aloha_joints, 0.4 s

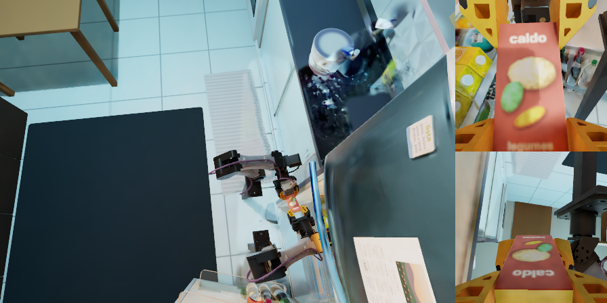R joints 13 70 40 -52 -56 93, 162 -14 37, -10 83 -55, -98 -19 -11, 42. L joints 4 48 21 -44 61 74, 149 56 14, 22 -86 -46, -98 -19 -11, 46. Camera -166 -89 1248, 4 31 -95, 99 -11 0
[0.068, 0.833, 0.371, -0.765, 1.060, 1.299, 0.50, 0.220, 1.217, 0.706, -0.907, -0.977, 1.618, 0.45]

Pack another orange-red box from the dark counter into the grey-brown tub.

[0.068, 0.833, 0.371, -0.765, 1.060, 1.299, 0.76, 0.220, 1.217, 0.706, -0.907, -0.977, 1.618, 0.36]
